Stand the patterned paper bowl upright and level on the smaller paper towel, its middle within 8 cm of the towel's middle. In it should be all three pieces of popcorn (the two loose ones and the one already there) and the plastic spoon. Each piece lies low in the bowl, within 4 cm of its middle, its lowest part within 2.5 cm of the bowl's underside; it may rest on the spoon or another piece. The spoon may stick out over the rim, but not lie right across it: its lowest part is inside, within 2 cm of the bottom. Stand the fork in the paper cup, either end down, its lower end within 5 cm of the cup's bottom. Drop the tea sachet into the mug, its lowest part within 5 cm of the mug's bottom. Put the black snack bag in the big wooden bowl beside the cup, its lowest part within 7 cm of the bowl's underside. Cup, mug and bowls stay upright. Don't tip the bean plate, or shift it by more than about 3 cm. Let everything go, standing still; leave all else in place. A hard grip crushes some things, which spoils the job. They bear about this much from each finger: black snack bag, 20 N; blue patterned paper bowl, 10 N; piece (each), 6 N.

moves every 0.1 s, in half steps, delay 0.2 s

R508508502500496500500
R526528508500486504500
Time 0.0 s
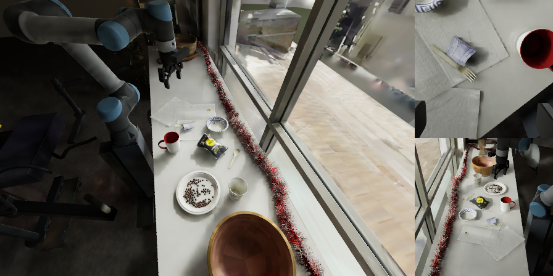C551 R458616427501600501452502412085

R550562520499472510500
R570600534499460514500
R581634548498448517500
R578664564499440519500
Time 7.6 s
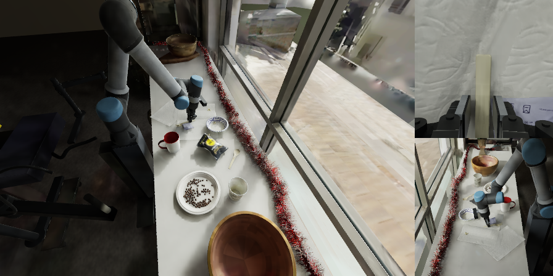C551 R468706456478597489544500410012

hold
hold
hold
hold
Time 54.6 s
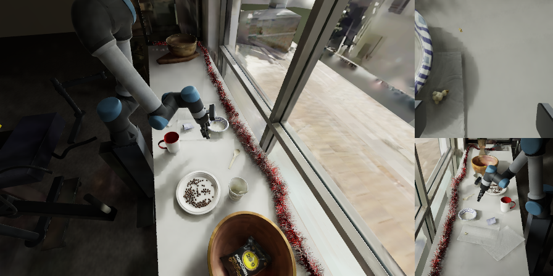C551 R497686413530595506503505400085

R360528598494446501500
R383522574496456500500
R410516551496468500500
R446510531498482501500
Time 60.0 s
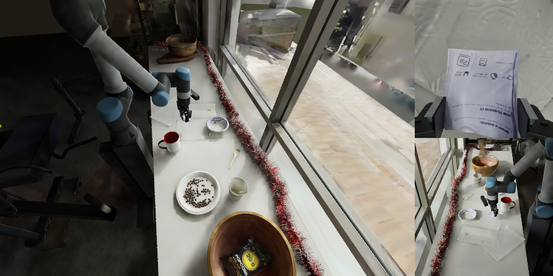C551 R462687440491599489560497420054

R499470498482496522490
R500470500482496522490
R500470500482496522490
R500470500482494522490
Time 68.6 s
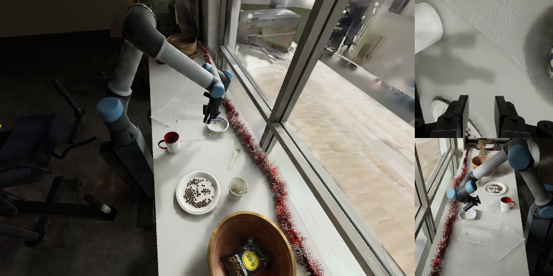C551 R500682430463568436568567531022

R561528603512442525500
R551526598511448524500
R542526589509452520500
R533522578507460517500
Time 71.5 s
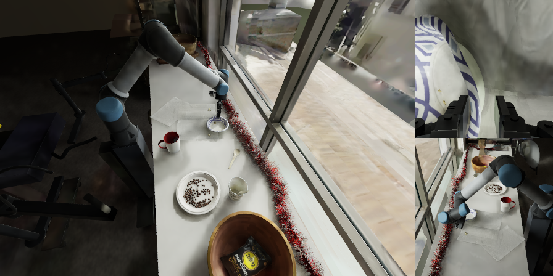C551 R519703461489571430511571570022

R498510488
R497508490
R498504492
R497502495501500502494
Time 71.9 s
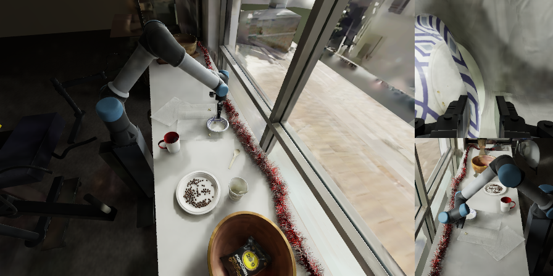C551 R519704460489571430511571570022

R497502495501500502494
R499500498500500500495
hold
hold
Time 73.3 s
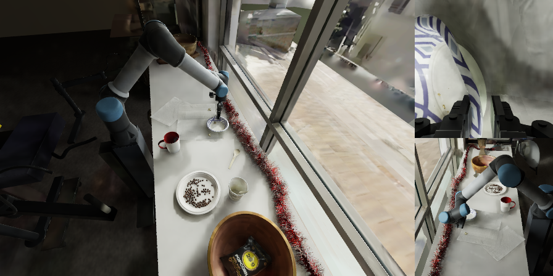C551 R518704459489570430511571570016

hold
hold
hold
hold
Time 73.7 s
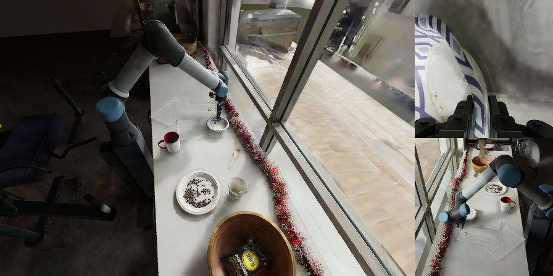C551 R518704459489570430511571570011

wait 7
R500498500488500502500
R499494498472500504500
R502484499477500504500
R500476500489500501500
R500470500
R500470500
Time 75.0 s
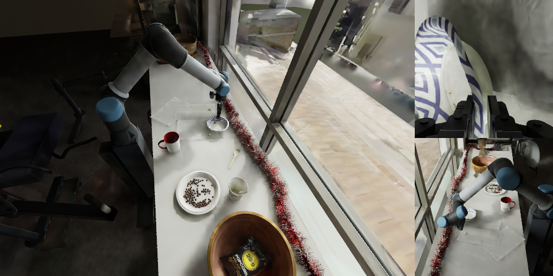C551 R518702459488562422510579561011

R500470500
R500468500
R502472499
R503482501
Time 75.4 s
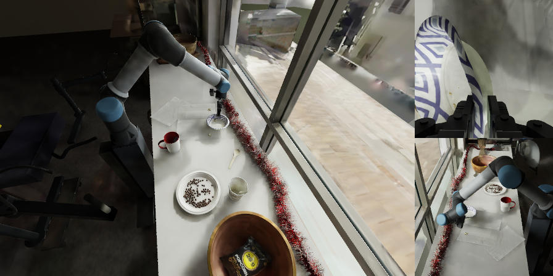C551 R518697458488562422510579561011

R503494501
R503496501
hold
hold
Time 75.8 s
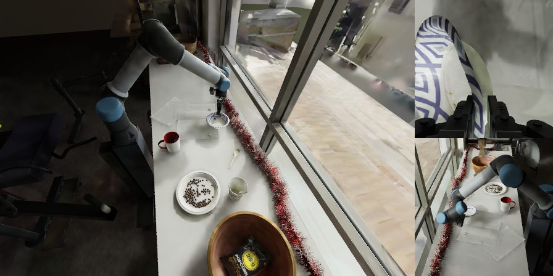C551 R518694459488562422510579561011

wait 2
R489500513500498500500
R453502550500490500500
R397506598500480500500
R340508635502472499500
R292510648502466499500
R258510640503462501500
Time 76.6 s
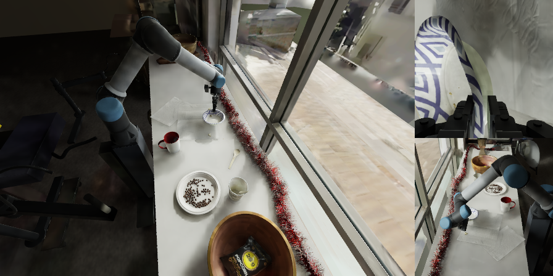C551 R507695470494562422505579561011

R237510616501460502500
R233508581501460502500
R250508546502464499500
R283506515502468499500
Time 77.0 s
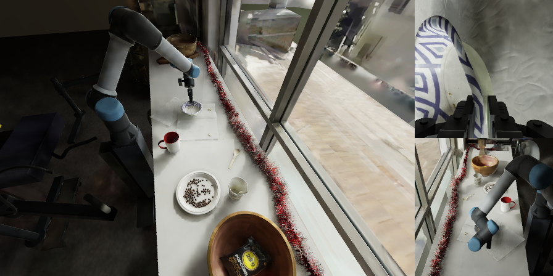C551 R464696493512563423490578562011

R335506497500476500500
R396504490500484500500
R453504494500492500500
R487502498
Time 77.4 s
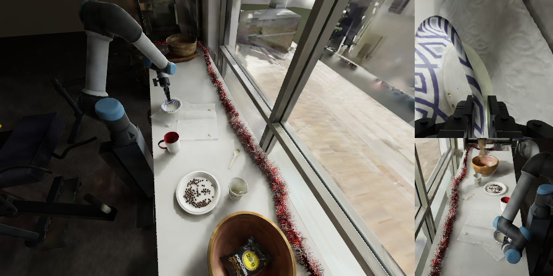C551 R427697497526563427478578559011

hold
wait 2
R499514498504500502500
R499526498509500504500
R499536498512500505500
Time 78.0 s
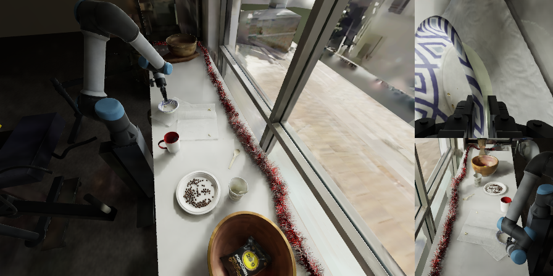C551 R424698496528563428477577559011

R499526498509500504500
R499518498
R499514498
R501510497
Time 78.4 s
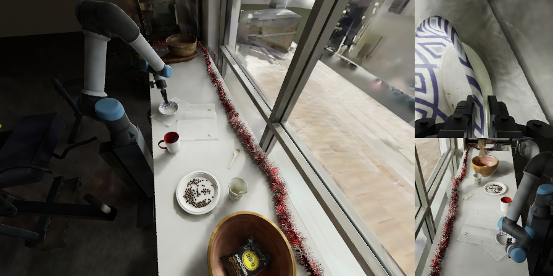C551 R424702497527568432475573564011

R501506497
R501502497498500501511
R499502498500500500511
R499502498500500500510
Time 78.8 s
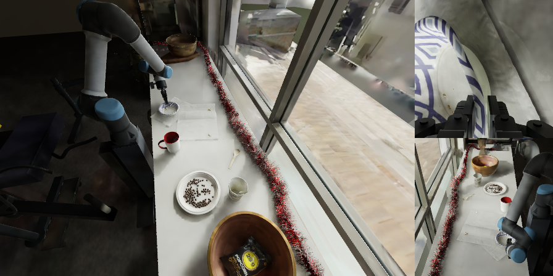C551 R424703497527568432475573564011

hold
hold
hold
hold
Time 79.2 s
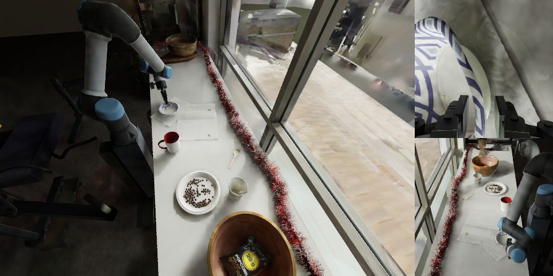C551 R423704496527568432475573564022

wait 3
R498492508
R496484516
R492478523
R491476524
R490474527
R492478523
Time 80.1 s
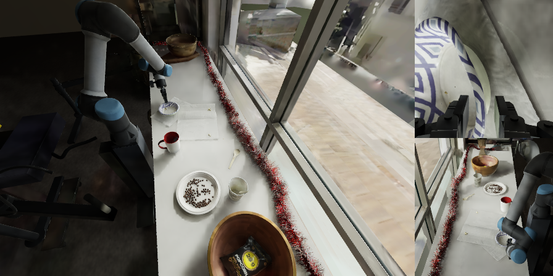C551 R423701499526568432475573563022

R496474516500500500513
R498470508500500500513
R498464508502500499512
R497464506
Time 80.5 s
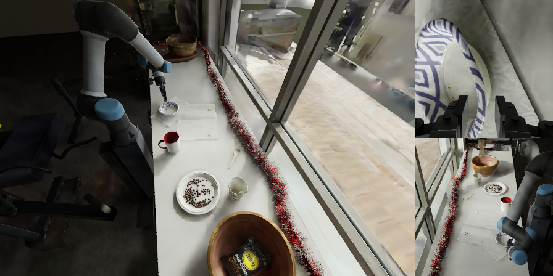C551 R421697502526568431475573563028

R498466508
R499478505
R500490504
R499496503
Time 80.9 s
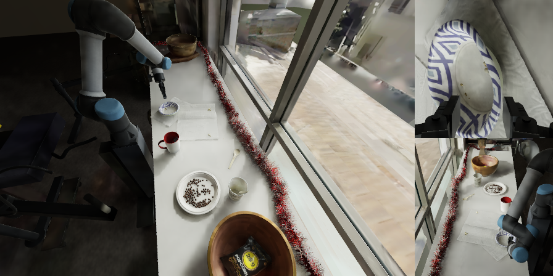C551 R421692502526568432475573563035

R499496503
R499496503
hold
hold
hold
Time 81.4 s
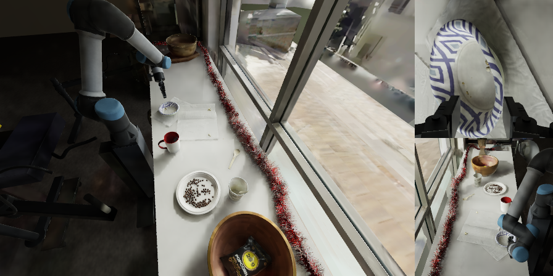C551 R421691503526568432475573564035

hold
R509504500501504502500
R532512500508512507500
R567524501520522514500
R607534501532530521500
R640540496542536522500
R670538488550538520500
R693532475556536514500
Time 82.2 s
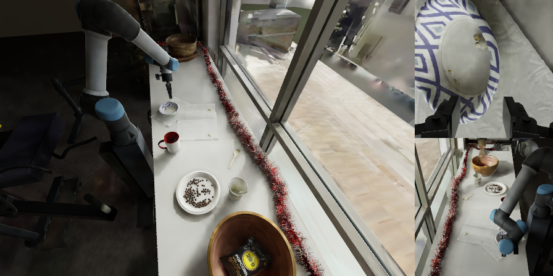C551 R434695504511579440479561577035

R707522460560532508500
R709512443557528500500
R698500431552524494500
R672494425542518490500
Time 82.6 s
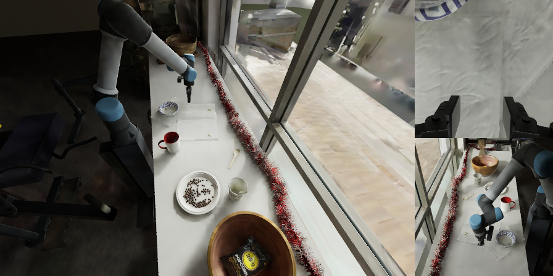C551 R470699499494596472495528596035

R633492431533512488500
R584496450520506491500
R536502475510502497500
R507506492
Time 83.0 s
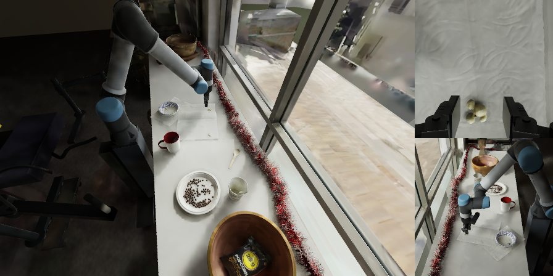C551 R499697488499600498506502600035

R498506497
R498506497
R498506497
R498504497
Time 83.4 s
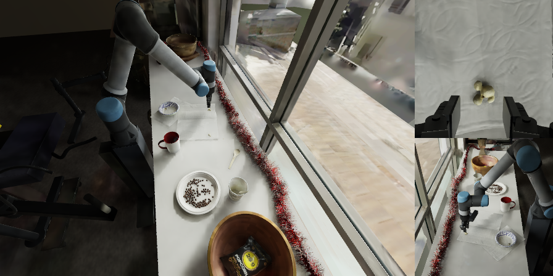C551 R502697486500600501507499600035

R498504497
hold
hold
hold
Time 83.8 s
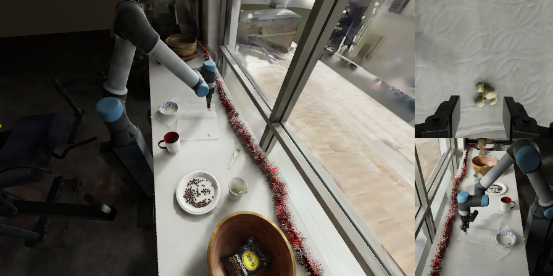C551 R502698486500600500507500600035

hold
R503506501
R505512504
R506516506
R506514506
R506512506
R506506506
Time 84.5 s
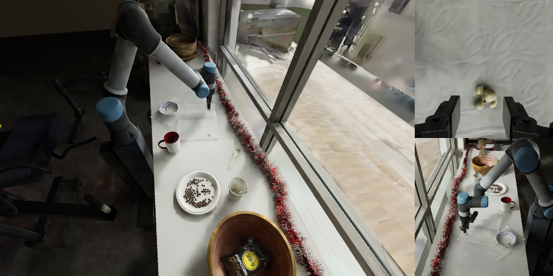C551 R502700486499600500507500600035

R505506504
R505506504
R503508505
R502508503
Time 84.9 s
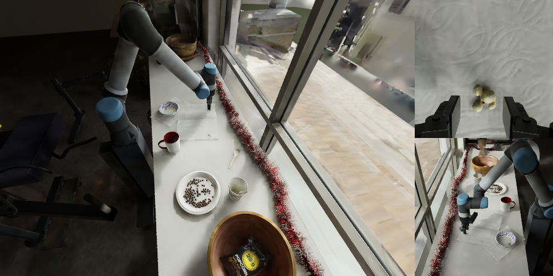C551 R503702486499600500507500600035

R502506503
R502506503
R501506502
R501506502
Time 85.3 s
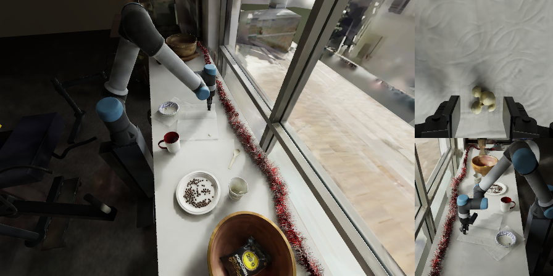C551 R503703486499600500507500600035

R501506502
R501506502
R499506503
R499504503
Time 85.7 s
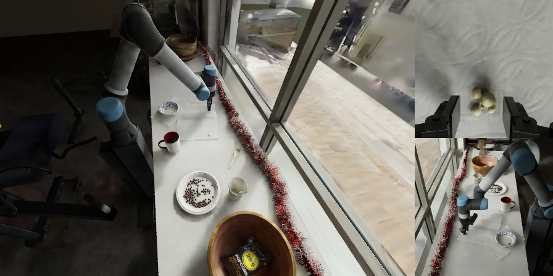C551 R503705486500600500507500600035

R499504503
R501504502
R501506502
R501506502
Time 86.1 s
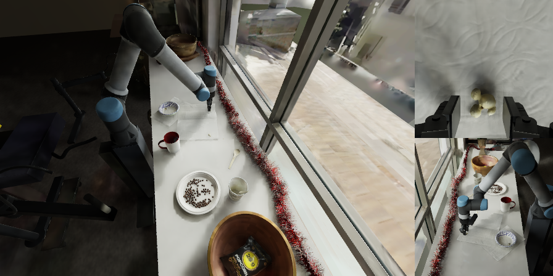C551 R503705486500600500507500600035

R501506502
R501504502
hold
hold
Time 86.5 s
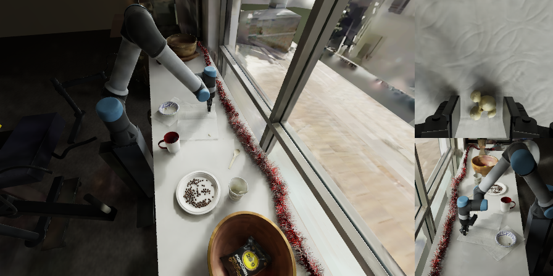C551 R503707486500600500507500600035

R499500503499498498492
R499500503499498498492
R499500503500498500493
hold
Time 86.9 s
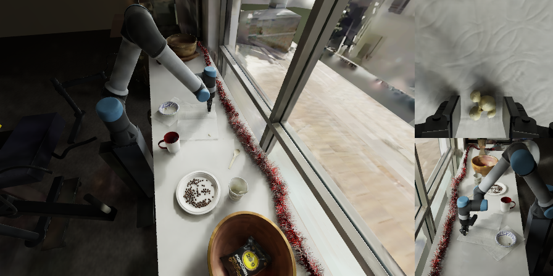C551 R503707487500600500506500600031

R500500500500500500495
R502500499500500500494
R500500500500500500495
hold
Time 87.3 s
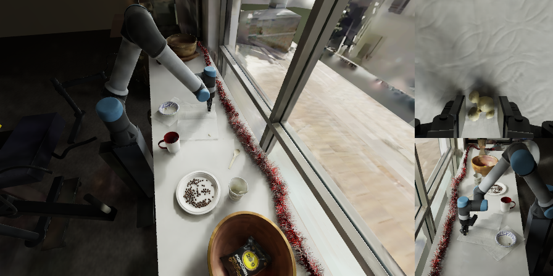C551 R503707487500600500506500600024

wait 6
R500488500
R500476500
R500466500
R502464499
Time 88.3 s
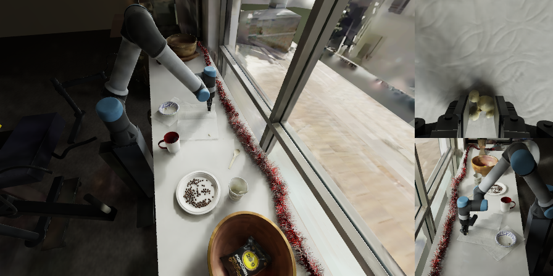C551 R503706487500600500506500600022

R503462501
R504472500
R505484501
R505494501
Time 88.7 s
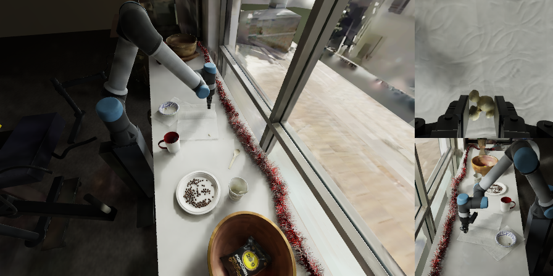C551 R502700487499600500506500600022

R504496502
R503496501
R503496501
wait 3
R485496502
R446488506500492500500
R388478509500484500500
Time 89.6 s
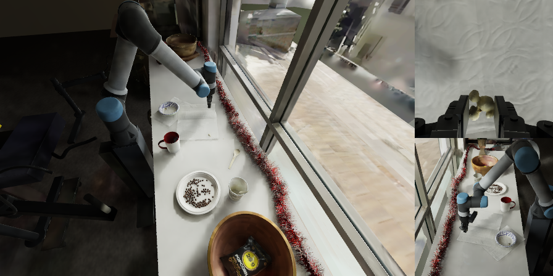C551 R503699487500600500506500600022

R333472505500474500500
R296474497500470500500
R277480484500468500500
R280486473500468500500
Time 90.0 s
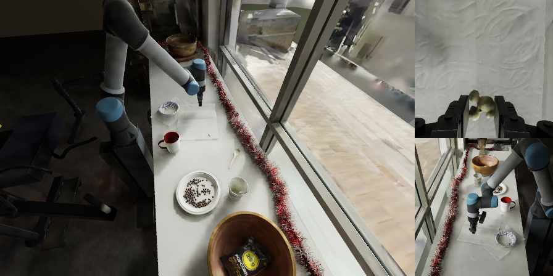C551 R481695488500600500495500600022

R300494464500472500500
R340500465500476500500
R395502473500484500500
R451502487500492500500
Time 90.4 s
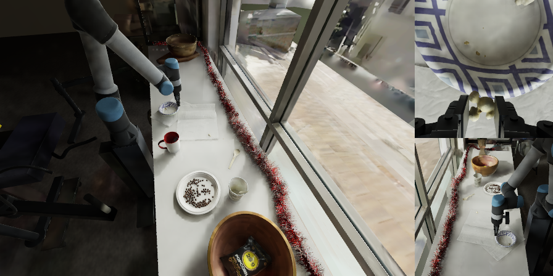C551 R444693483500600500477500597022

R486502496
hold
hold
hold
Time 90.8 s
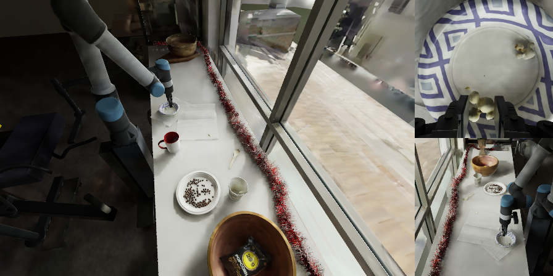C551 R435693480500600500472500596022

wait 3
R499514498
R500524496
R500534496
R500534496
R501534497
R501534495
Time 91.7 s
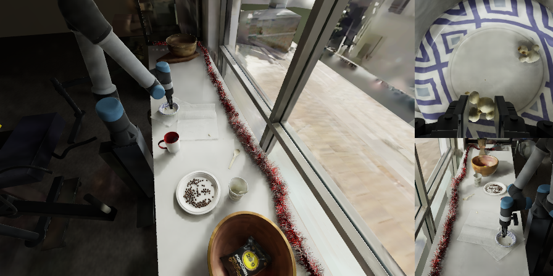C551 R435697480500600500472500596022

R501530495
R501524495
R501518497
R501512497
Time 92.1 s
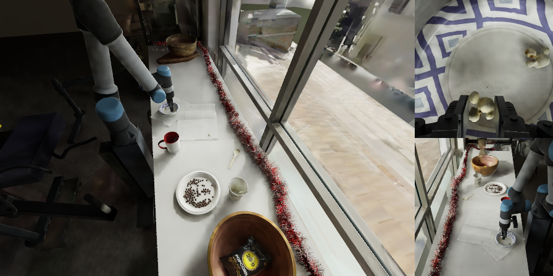C551 R435703480500600500472500596022

R499506498
R501502497500500500508
R501500497500500500508
R501500497500500500507
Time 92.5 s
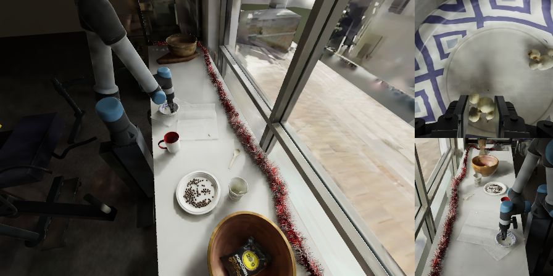C551 R435705480500600500472500596022

hold
hold
hold
hold
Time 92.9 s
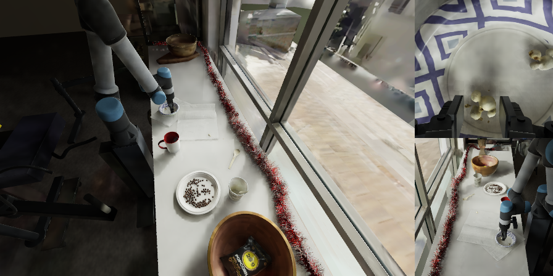C551 R435705479500600500472500596029

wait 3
R500488500
R500476500
R500466500
R501466502
R504476502
R504478502
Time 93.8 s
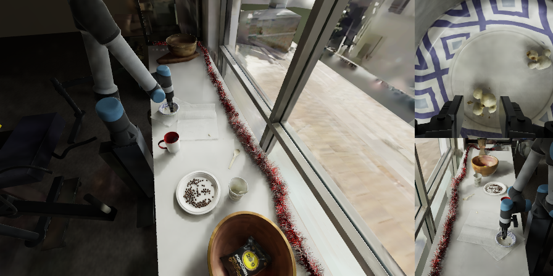C551 R434701479499600500472500596029

R504476502
R504470502
R505470504
R505480504
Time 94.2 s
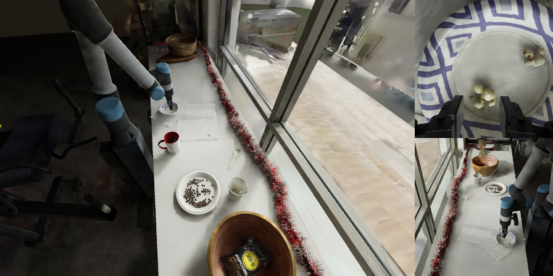C551 R434697479499600500472500596029

R505488504
R504496502
R504498502
R504498502
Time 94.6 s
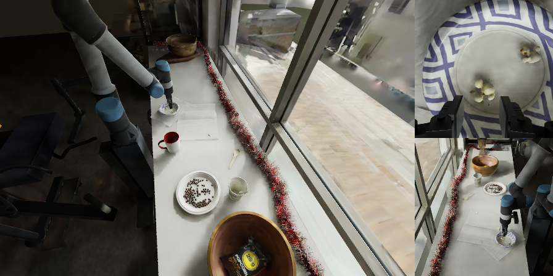C551 R434694479499600500472500596029

R502498503
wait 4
R512500498500504500500
R546502488502518499500
R595502469503534501500
R641506445504552500500
